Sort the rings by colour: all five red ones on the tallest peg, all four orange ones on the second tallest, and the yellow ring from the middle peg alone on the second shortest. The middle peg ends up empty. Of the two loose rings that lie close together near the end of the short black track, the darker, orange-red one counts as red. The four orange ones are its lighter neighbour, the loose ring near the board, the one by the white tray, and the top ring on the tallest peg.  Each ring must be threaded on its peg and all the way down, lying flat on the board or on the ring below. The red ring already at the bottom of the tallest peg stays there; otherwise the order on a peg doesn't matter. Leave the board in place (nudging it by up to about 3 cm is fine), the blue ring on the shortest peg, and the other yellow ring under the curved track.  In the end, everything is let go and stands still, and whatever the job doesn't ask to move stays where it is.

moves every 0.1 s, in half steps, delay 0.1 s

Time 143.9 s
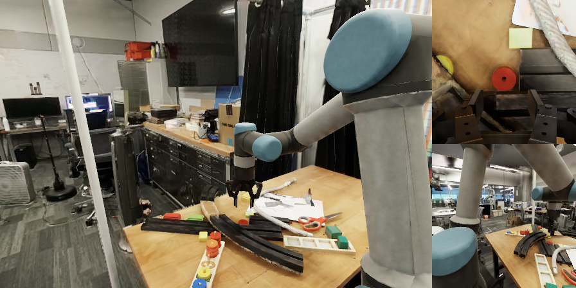C515 R526613439500600500598500483045

hold
hold
R498510500500500500460
R498520498500500500460
R496532498500500500460
R496538496
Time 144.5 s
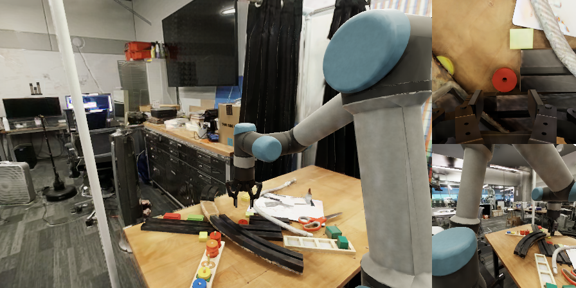C515 R525614439500600500598500483038

R498534496500500498462
R498534496500500498477
R500532496500500498493
R501532494500500500495
R503532494
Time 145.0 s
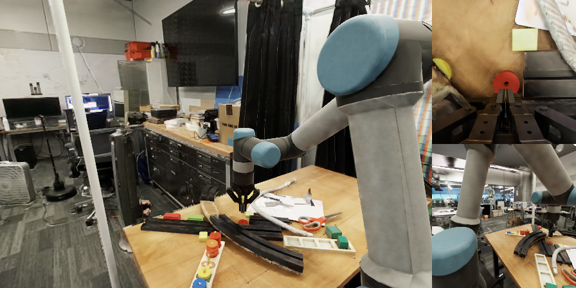C515 R525619439500600500598500483001

R503532494
R503530494
R502528496
R502526496
R502524496
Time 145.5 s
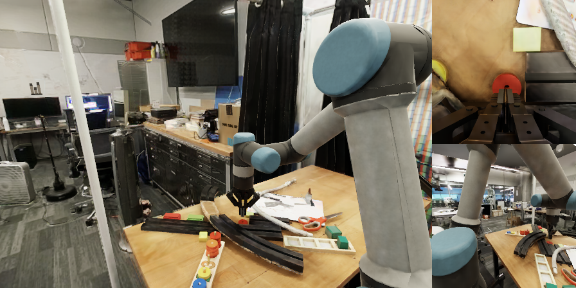C515 R525623439500600501598500483001

R502522496
R502520496
R502518496
R503516494
R503514494
